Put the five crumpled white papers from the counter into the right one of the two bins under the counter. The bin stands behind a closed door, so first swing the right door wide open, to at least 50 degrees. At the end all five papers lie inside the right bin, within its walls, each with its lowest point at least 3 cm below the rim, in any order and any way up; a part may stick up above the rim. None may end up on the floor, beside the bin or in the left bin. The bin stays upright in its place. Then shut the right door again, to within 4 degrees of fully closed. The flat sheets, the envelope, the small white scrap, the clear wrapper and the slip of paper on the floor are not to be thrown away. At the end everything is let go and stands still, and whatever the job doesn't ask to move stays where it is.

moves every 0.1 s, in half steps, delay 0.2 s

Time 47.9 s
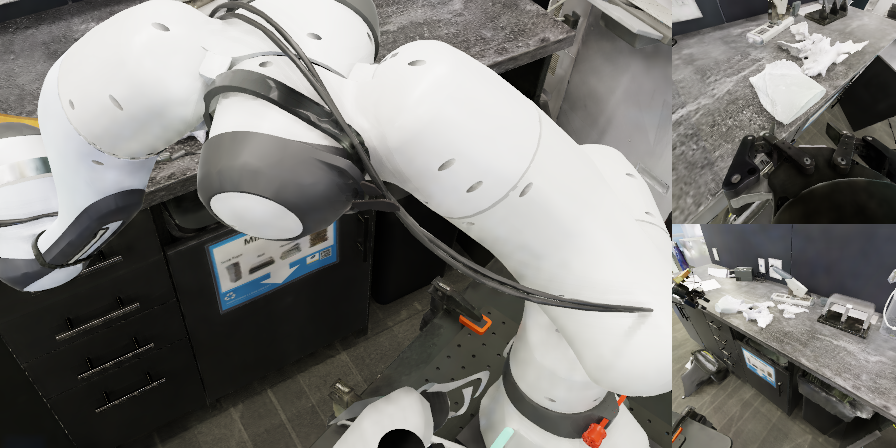C549 R404683433515567573598498481088e493580355

R460488509514496503500
R463488505512496501500
R464490503512496501500
R467492499510496502500
R473494499508496503500
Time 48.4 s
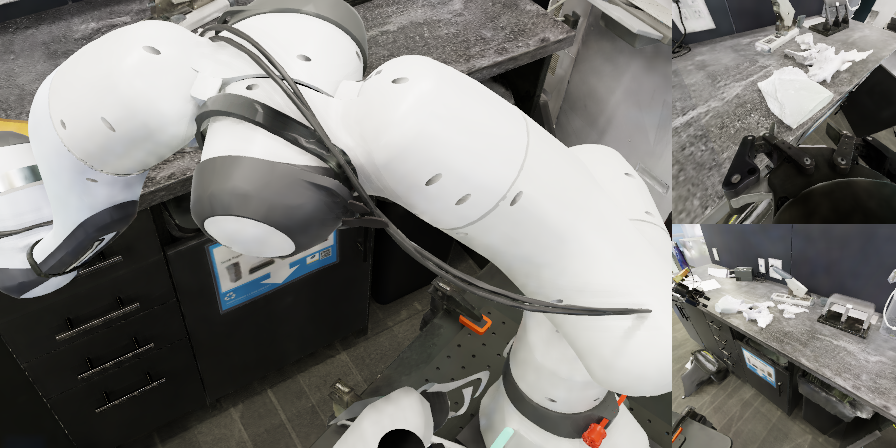C549 R401682434514563577599498483088e492583354

R482494499
R492494501
R499496503
R503496501
R504498500
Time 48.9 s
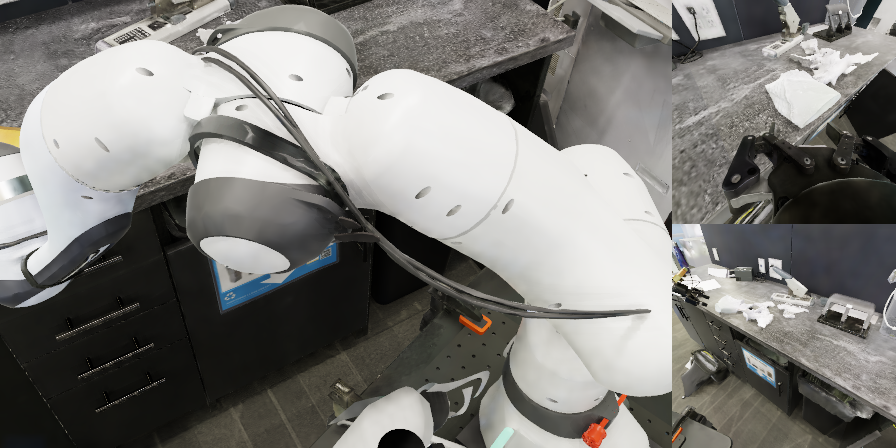C549 R396682434512559580599500485088e490586353

R504500498
R504500498
R504500498
R504500498
R504500498
R504500498
R504500498
R504500498
R504500498
R504500498
R504500498
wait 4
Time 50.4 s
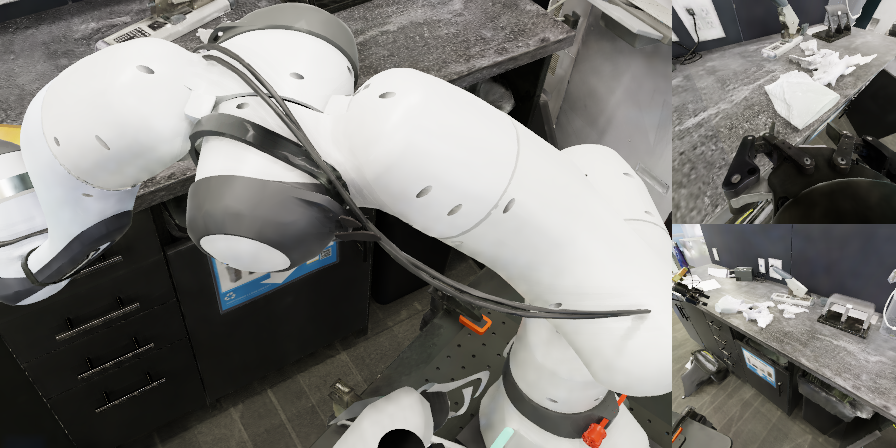C549 R397681434512559579599500485088e490586353

hold
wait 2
R509518520500496500500
R519534540500492500500
R524548559498492501500
R524554570
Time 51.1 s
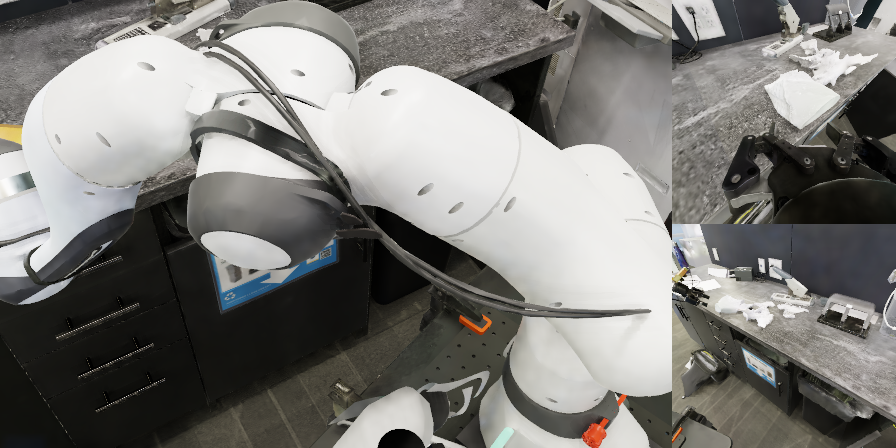C549 R397682435511560579599500486088e490586354

R516546567
R507542560
R498536545
R491530534
R485520522
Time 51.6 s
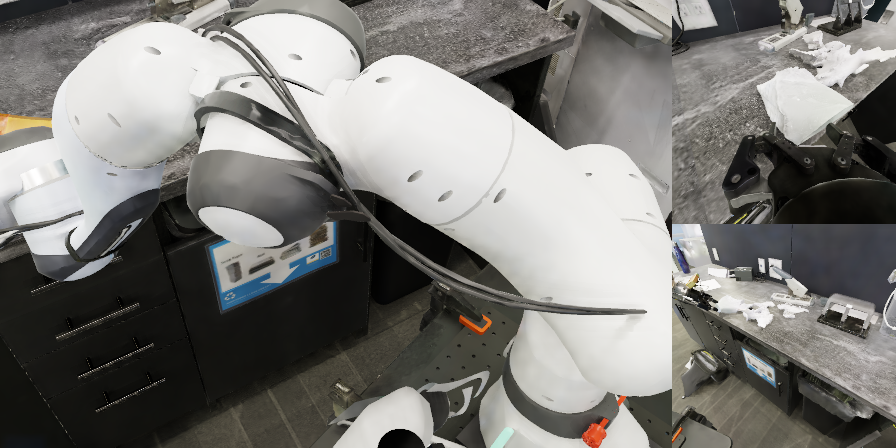C549 R403690446510562578599499488088e491587359

R481510517507498501500
R480506513507498501460
R480504513507498501460
R481504512505500502460
R481504512505500502460
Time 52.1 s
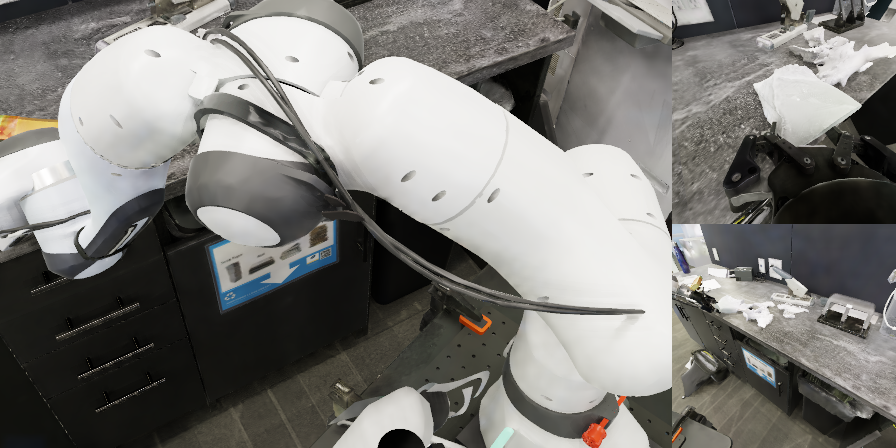C549 R404693448510562578599499489081e490588360

R485504511505500502460
R490506507504500500460
R494504501503500501460
R497504497500500500460
R500502496500500500460
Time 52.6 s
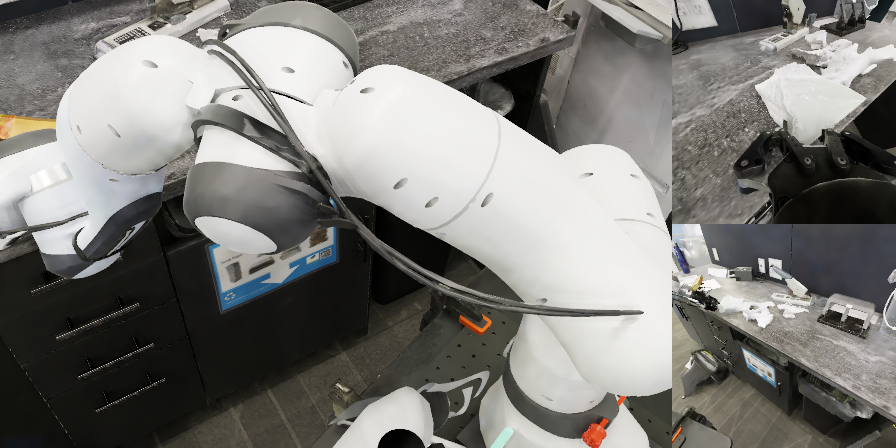C549 R402693450509560579599500489051e489590360

R502502495498500501460
R503502497
R503502497
R503502497
R503502497
R505486496
R506468493
R508442492
R511420491
R516408491
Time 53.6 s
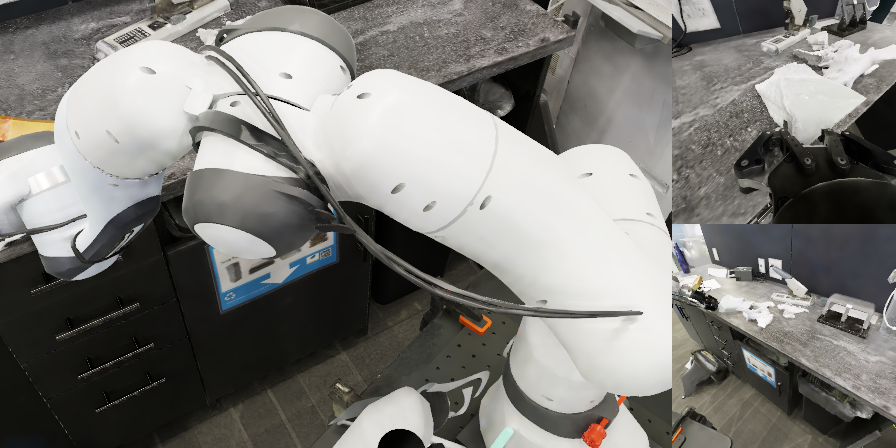C549 R400693450508560580599501490050e489591360

R524408490498502495490
R528430490499502492490
R531454491499502492490
R532474493498502490490
R530484493498502490490
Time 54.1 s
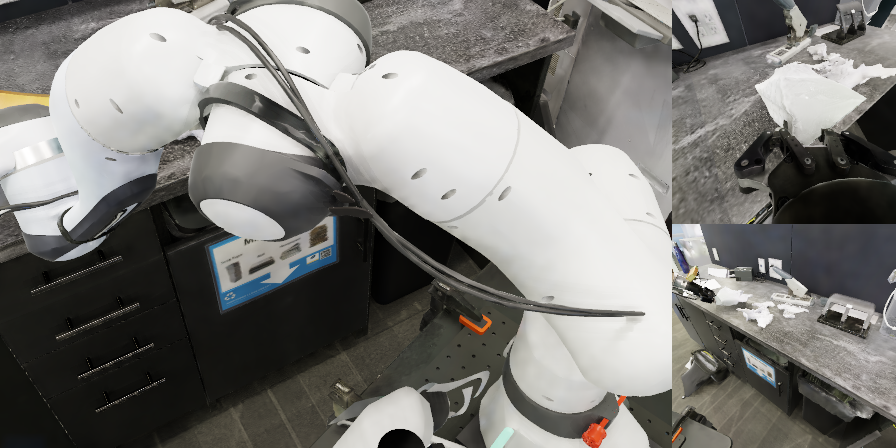C549 R398681449506560580599504490050e492584359

R527484497500502491490
R524482496499502492490
R520482496499502494490
R514486496
R507492497
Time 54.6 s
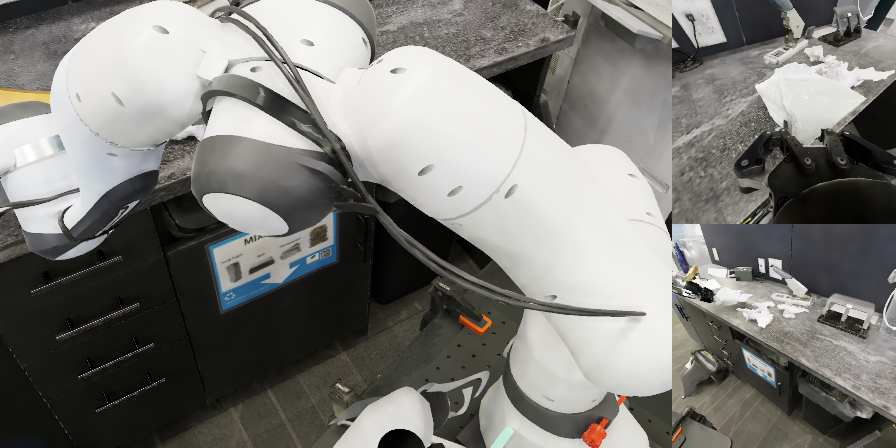C549 R401680449508560580599501489050e492583359

R503500497
R499504498
R498506501
R496504502
R497502503
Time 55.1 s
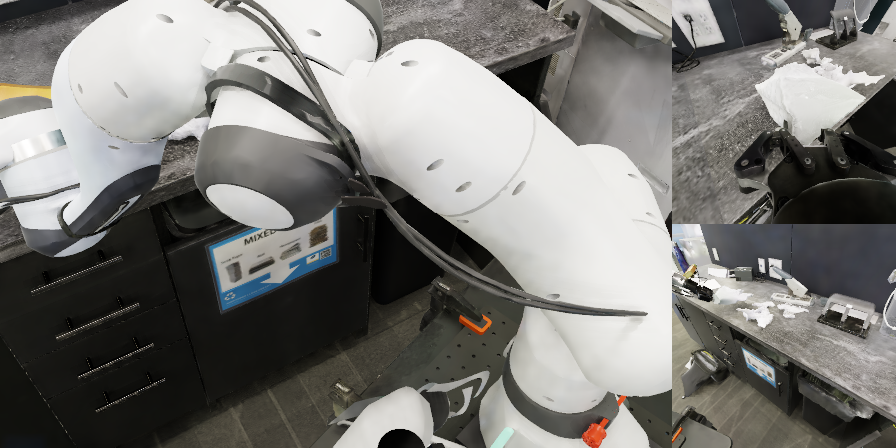C549 R402678448509560579599500489049e494580358

R497502503
R497502503
R497502503
R497502503
R497502503
R497502503
R496502502
R496502502
R496502502
R496502502
R496502502
R518486470485516505490
R542470440471530508490
R570452410455546513490
R590432395444552516490
R612430403437556515490
R629436415434558514490
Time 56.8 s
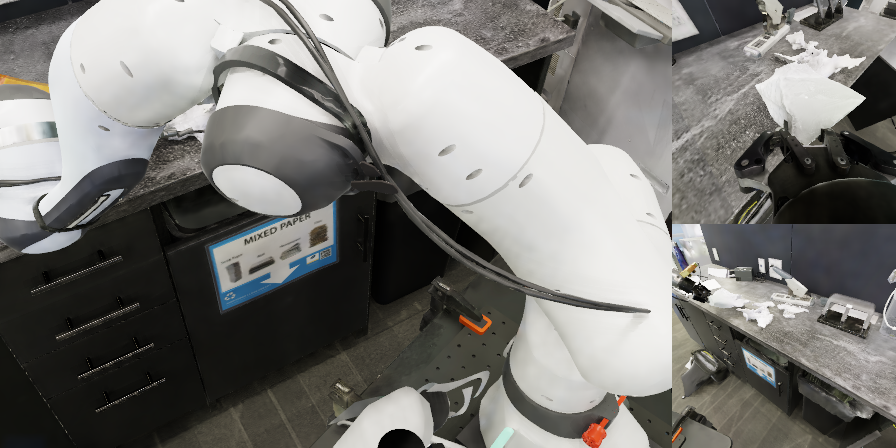C549 R406677442517569571597502475049e495578359

R645452443433558512490
R652468464433556512490
R656484488436554513490
R656494502438552514490
R650504513444548516490
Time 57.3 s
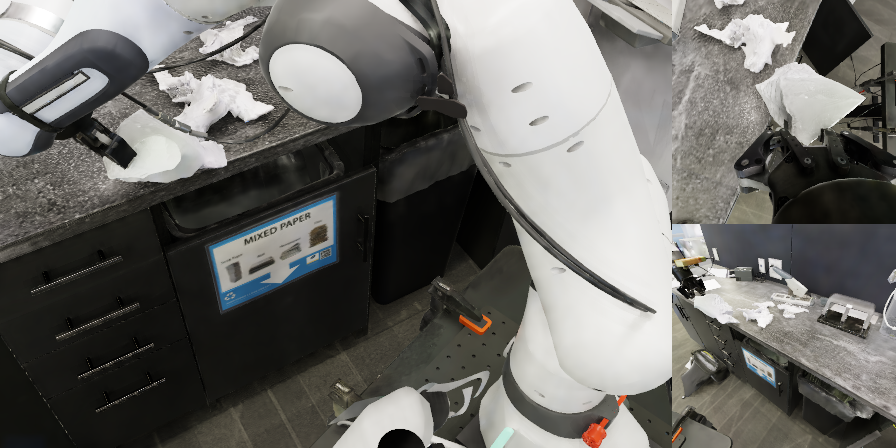C549 R428667430529593522577491437049e510562367

R642510516447546519490
R635516524451544522490
R630520528453542523490
R638528540456544528490
R645534552457548532490
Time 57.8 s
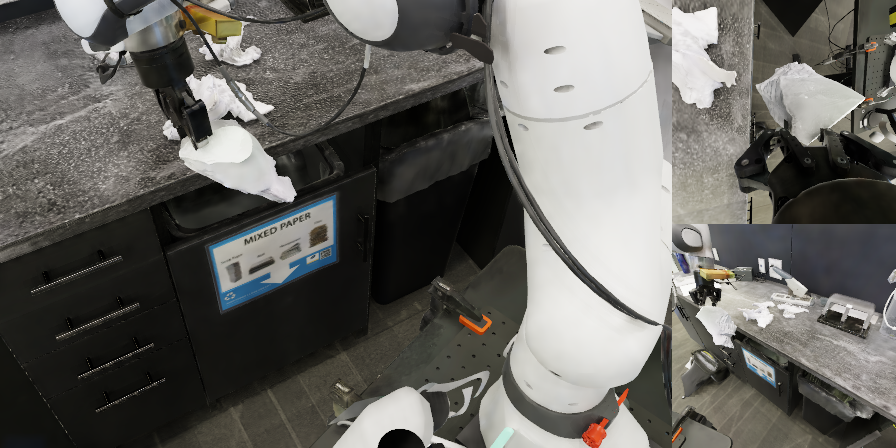C549 R453669437518596479555472421048e523556377

R656542563460554539490
R662546571464556542490
R662552575472558545490
R659560579477560547490
R655566579484562548490
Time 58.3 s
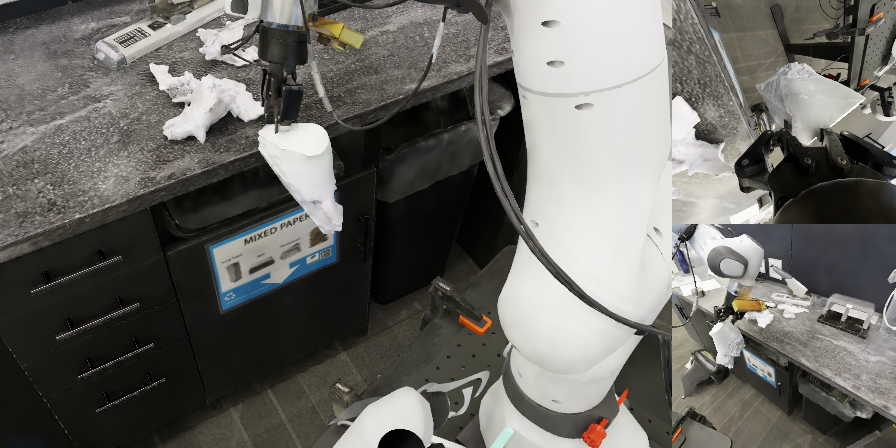C549 R481676451484587453534460415048e534556389

R653568579488564547490
R652570582494564546490
R651570585500566546490
R647572586506568543490
R644572585507568541490
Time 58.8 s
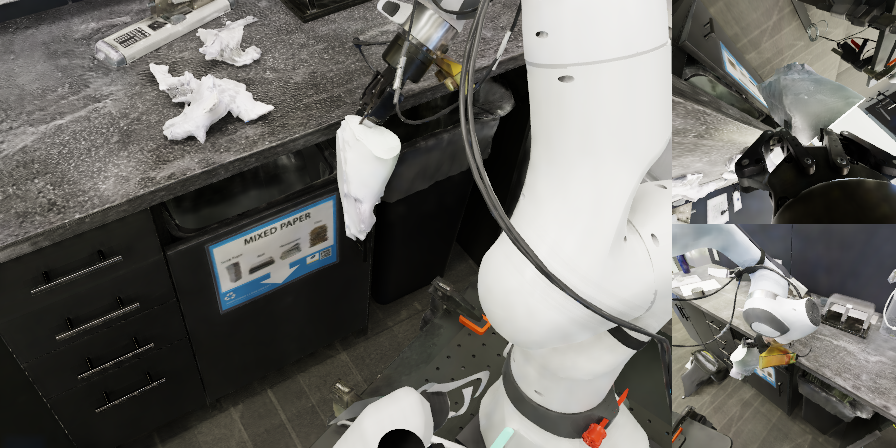C549 R511688469439570463509460409048e549562403

R635570585510566537490
R627568586513564534490
R615566587514562531490
R604566588515560530490
R593566588515556529490
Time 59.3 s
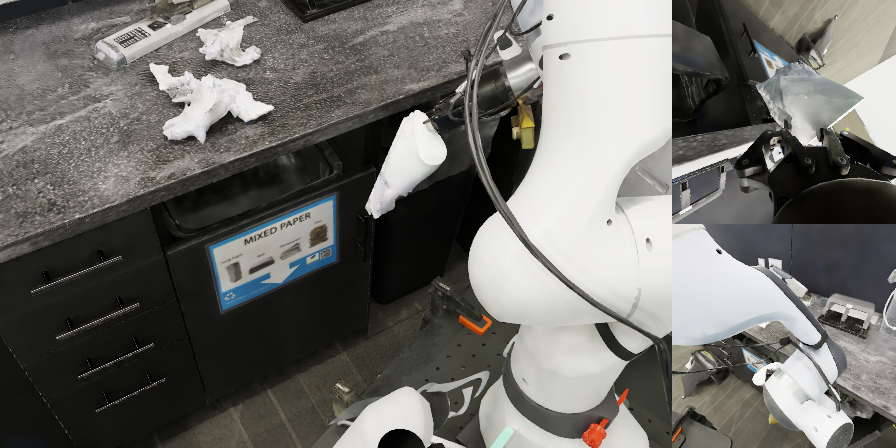C549 R536699485415553498479463409047e563572415

R585566589514554527490
R571566593514552522490
R561566595514552522490
R543564593511546519490
R530562589509542516490
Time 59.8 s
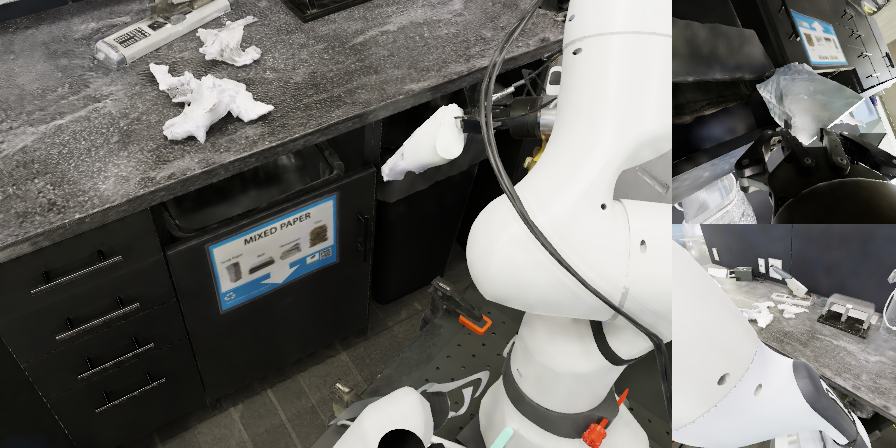C549 R555709505415532541449465422047e578587422

R515560585507536512490
R506560583504534509490
R499564581500532504490
R493564579498530501490
R488564577497530499490
